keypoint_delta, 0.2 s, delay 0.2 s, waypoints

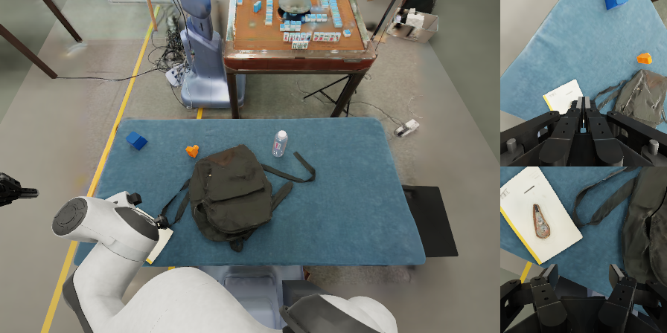R -329 688 59, 1 100 0, 89 -1 46, 62. L -642 545 151, 35 91 22, 71 -41 57, 1. Camera 890, -1 92 39, 100 1 0

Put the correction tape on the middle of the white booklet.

done
